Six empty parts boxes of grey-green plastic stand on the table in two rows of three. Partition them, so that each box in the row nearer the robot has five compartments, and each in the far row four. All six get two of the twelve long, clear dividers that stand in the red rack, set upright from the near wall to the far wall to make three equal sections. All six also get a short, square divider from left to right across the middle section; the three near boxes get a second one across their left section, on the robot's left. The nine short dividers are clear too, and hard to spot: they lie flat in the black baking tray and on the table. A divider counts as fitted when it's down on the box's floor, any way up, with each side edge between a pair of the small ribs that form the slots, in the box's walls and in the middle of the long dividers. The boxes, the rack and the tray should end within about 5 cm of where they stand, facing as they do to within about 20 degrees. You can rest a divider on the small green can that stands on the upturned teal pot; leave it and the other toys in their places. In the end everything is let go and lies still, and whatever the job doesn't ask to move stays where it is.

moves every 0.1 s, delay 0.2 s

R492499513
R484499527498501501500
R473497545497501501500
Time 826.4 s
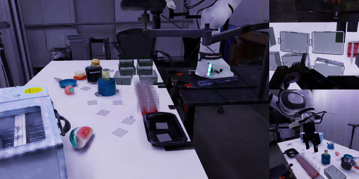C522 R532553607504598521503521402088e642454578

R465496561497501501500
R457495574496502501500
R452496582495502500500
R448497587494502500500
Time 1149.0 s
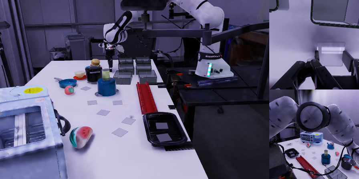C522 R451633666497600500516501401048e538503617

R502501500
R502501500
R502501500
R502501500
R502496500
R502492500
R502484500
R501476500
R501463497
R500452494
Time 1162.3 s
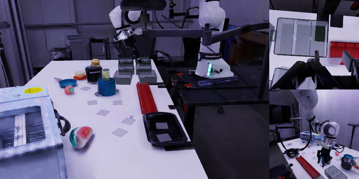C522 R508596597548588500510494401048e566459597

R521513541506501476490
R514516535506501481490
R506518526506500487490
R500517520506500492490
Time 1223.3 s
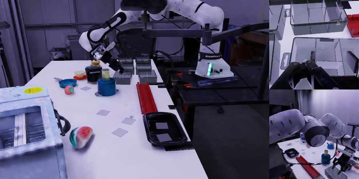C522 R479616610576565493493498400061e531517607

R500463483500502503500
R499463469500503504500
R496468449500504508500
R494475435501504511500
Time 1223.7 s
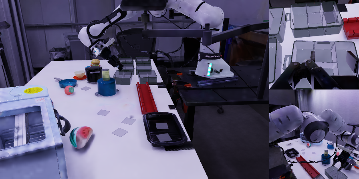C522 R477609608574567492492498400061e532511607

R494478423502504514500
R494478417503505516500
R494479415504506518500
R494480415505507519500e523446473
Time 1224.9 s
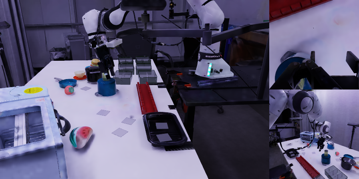C522 R466602534527596489470497405061e542480586

R481525422508504517500e491522444
R480527425507504515500e490530444
R479535439506503512500
R478542451506502510500
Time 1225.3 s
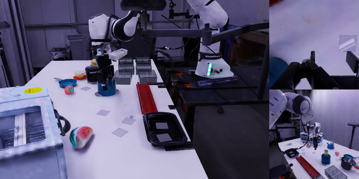C522 R464608511509600496464499407061e541481573

R480548469504501507500
R482551482502499504500
R484545489501499502500
R485538491
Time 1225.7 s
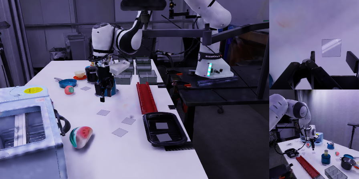C522 R462618499500600500460500408061e539488561

R487525490501498502500
R489516488501497502500
R491509487502497502500
R491506488502497502500
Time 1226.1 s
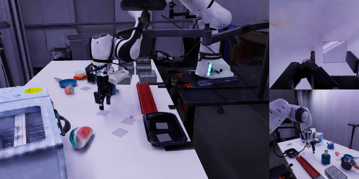C522 R460627499500600500459500409061e536494560

R492506489502497502500
R493507490502498502500
R494507492
R494504494
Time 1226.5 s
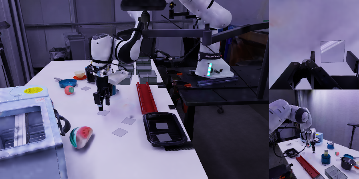C522 R460628498499600500461500408061e536495559

R495501497
R496498500
R499497502
R501497501
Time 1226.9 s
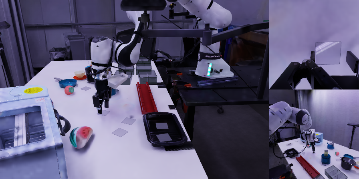C522 R458630496498600501462500408061e535498558

R502498501
R503499501
R503499501
R503499501
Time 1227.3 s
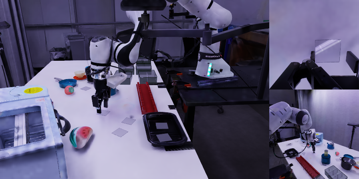C522 R458629496498600502461501408061e535499558

R503499501
R503499501
R503499501
R503499501
R502499500
R502498500
R501498500
R501498500
R501497500
R500501500499499500500
R499504500499498500500
R499506500
R499508500
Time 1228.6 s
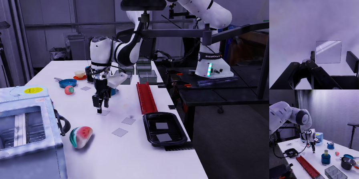C522 R458629496498600502461501408061e535498558

R499510500
R498511500
R497511500
R496510500
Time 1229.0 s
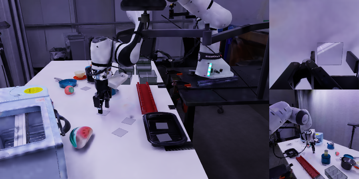C522 R459630496499600502462502408061e535498558

R495509499
R494509499
R494509499
R494509499
R494508499
R495507499
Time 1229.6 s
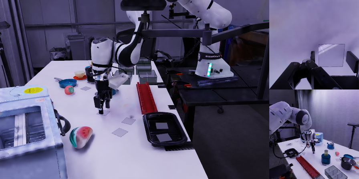C522 R460631497499600502462502407061e535498558

R496504498
R496501498
R496499498
R497498498
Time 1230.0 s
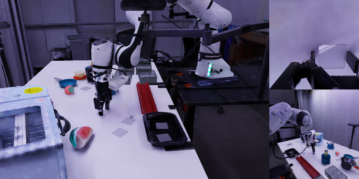C522 R459633497498600501463500407061e534500558

R499499499
hold
R502500499
R502500499
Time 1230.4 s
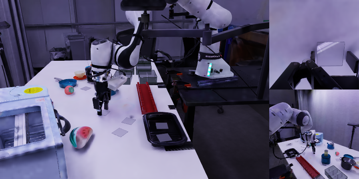C522 R458633497498600501463500407061e534500558

hold
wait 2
R501500501501500499474
R501500501501500499474
R501500501501500499476
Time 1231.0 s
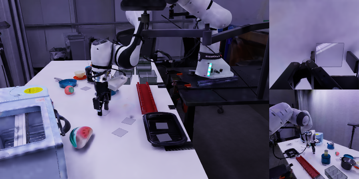C522 R458633496498600501463500407060e534500558

R501500501500500500485
R501500501500500500486
R500500501500500500486
hold
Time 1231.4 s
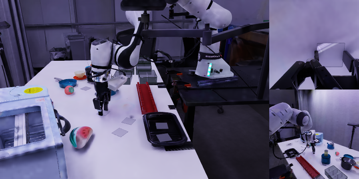C522 R458633496498600501463500407049e534500558

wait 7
R500495501
R500491501
R500482501
R501474501
R502462503500498499490
R504452506500496499490
R506443515500493498490
R508438526500491498490
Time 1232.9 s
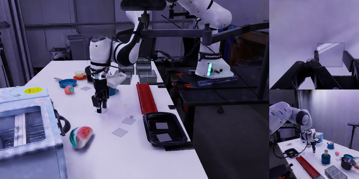C522 R456628496497600502464500407049e535498559

R510440546499488498490
R511443562499486498490
R513450577499484498490
R515455585500482498490
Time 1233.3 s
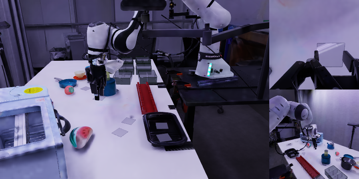C522 R454613503496600502474501404049e538488565

R516459585500481498490
R516461582500481499490
R516464574500482499490
R516466568500484499490
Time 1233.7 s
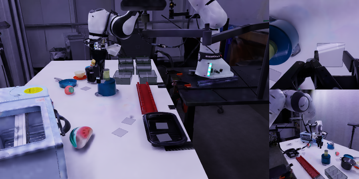C522 R452601528497600501491501400049e544477578

R516470559500487499490e532470517
R515474553500489499490e529474513
R514487540500491499490
R513500531500493500490
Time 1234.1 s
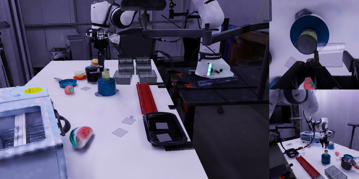C522 R452593550498600501506501400049e550470587

R512511518500496500490
R510516508
R506511501
R503507499
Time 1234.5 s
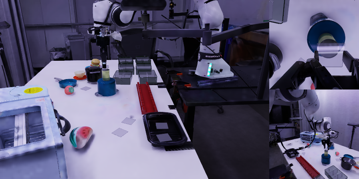C522 R455593560499600501513501401049e553468590

R500503499
hold
R499502499
R498504499
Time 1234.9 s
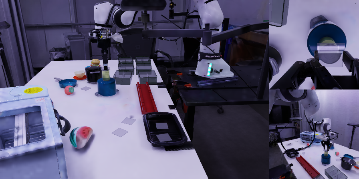C522 R456595560500600501513501401049e552468590

R499504499500499502521
R500503500500499501521
R500502500500499501521
R499501500501500501513
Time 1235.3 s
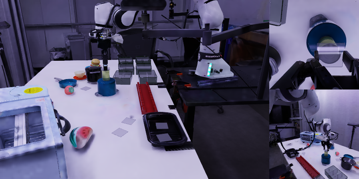C522 R456596560499600500513500401053e552468590

R499501500501500501505
hold
hold
hold
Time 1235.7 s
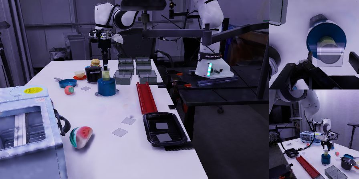C522 R456596560498600500514500401070e552468590

hold
hold
hold
hold
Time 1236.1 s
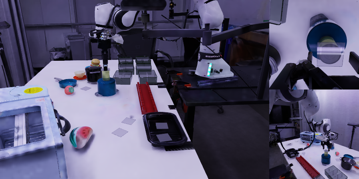C522 R456596560498600501515501401071e552468590

R503500501499501507500
R505501501497500515500
R510501503497500520500
R517498506497500522500
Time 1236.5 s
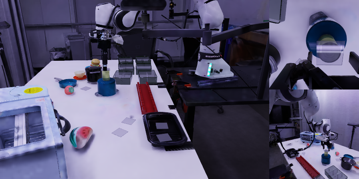C522 R454597559494600500514500401071e553468590

R520495508497501523500
R521493508497501524500
R519493506498501520500
R517491502498501516500
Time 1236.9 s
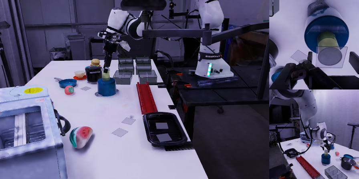C522 R455600559470595495515500401071e555465588

R513489500498501517500
R510489499497501520500
R509491499497501524500e501521407
R506494501498501520500e499522425
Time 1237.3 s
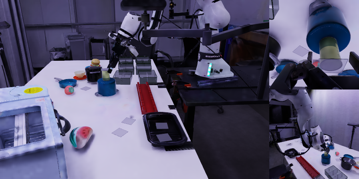C522 R460600561454588493515499401071e557464576

R502498506501501515500e497520445
R498500510504500509500
R495501511504500505500
R494499512503500503500
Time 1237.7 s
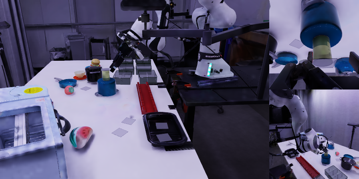C522 R463598558440579489513496401071e558467559

R495500511503500502500
R496500509503500501500
R497501506
R499502504
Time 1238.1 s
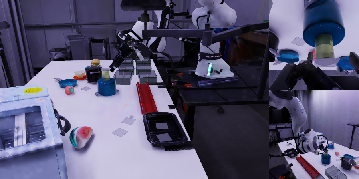C522 R462598559438578490513498401071e557469556

R500502502
R500502501
hold
hold
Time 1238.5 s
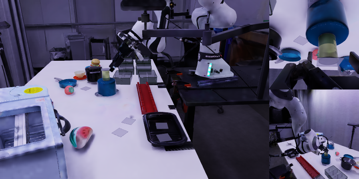C522 R462598561437577492513500401071e557469555

hold
R500501500500500500465
R500501500500500500465
R500501499500500500467
R500500499500500500477
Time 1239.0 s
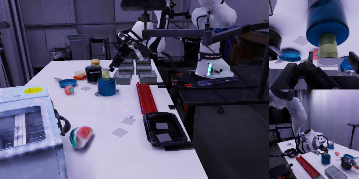C522 R462598561437578492513500401064e557469555

R500500499500500500486
R500500499500500500486
R500500500500500500486
hold
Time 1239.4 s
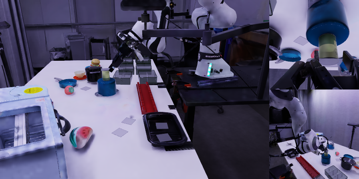C522 R462598561437577492513500401049e557469556

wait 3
R500494500
R500487500
R504478506500500496490
R507470512500500493490e527465546
R515472527501500488490
R521474540500501486490
R528481556502503483490
R521484548501503486490e536477599
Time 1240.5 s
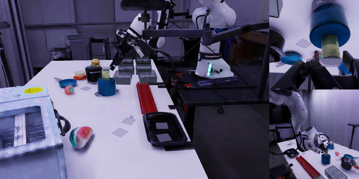C522 R464596564444583492514500401049e560464565

R520491545503503486490e535484585
R521494542503502485490e536488575
R520492538503500486490e535490562
R526493554504501480490e540490561
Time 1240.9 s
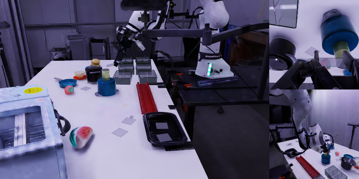C522 R469594573453588492512498401049e565458585

R528492552503500480490e540490550
R540495568503500471490e540492547
R549499579502501463490e534496544
R555502586502501458490e522503542
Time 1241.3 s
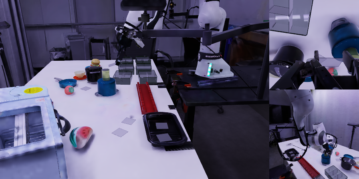C522 R471595582463593495510499401049e570457598

R553502586500501456490e507512542
R545503578498502458490
R537506570497503460490
R533511566497505462490
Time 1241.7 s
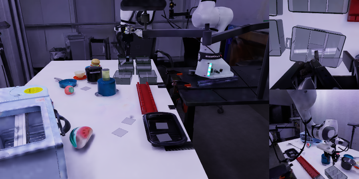C522 R488595608503600502509502400049e577457607

R531515569498505463490
R530518573500504463490
R528519572501504466490
R525519570502503469490
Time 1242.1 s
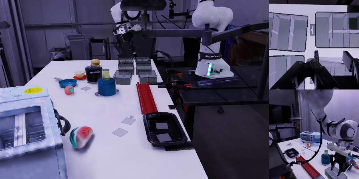C522 R501595628540591498505496400049e572465619

R522518564503503474490e460553520
R519516559503502478490e464548514
R515516549504501482490
R511517542505500484490
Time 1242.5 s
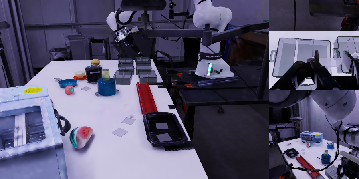C522 R511598647565576494500492400049e563478629

R505520529505500489490
R501522520506499492490
R499517514506499494490
R499510511506499495490
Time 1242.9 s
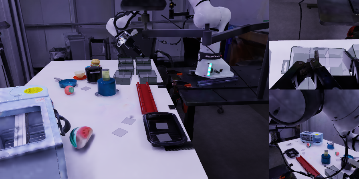C522 R516603657573568492497491400049e558487632

R499504511506499496490
R499501511506499496490
R500501512506499496490
R501501511506499496490
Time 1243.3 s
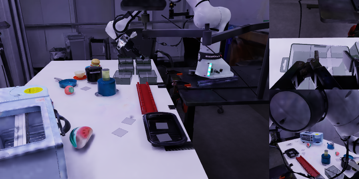C522 R515606657574567492498491400049e556491633

R500503508505499497490
R500503505504500498490
R500502502503501499490
hold
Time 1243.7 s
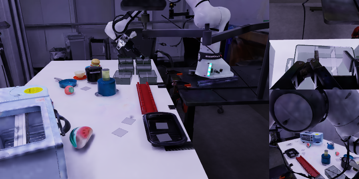C522 R515606659576565496499494400049e554492632

hold
hold
R501498500
R501497499501500500490
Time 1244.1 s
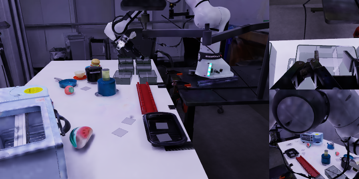C522 R515607660576564496498497400049e554492632

R502498499
R502499499
R502499499
R502499499
R502499499
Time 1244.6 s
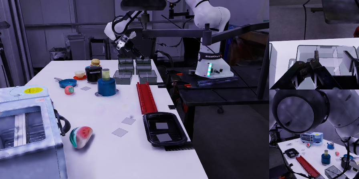C522 R515607660576564497498497400049e554492632

R502499499
R502499498
R502499498
R502499498
R501499499
hold
R500498500
R500498500
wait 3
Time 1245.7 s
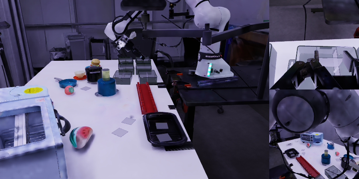C522 R516607660577564497498498400049e554492632

hold
hold
hold
hold
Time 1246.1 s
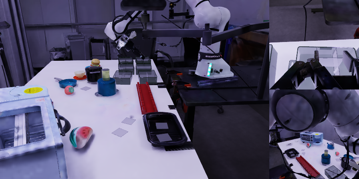C522 R516606660577564497498498400049e554492632

hold
hold
R499501500
R499501499
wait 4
R499504500
R499507500
R499510501
R500509500
R501508500
R501507500
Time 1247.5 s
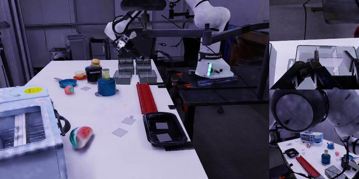C522 R515607659576565497498498400049e554492632

R500506501
R500505501
R499505501
R499505501
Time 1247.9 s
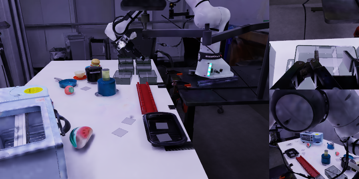C522 R516607659576565497498498400049e554492632

R499505501
R499504501
R499503501
R498502501
R498500502
R498499502
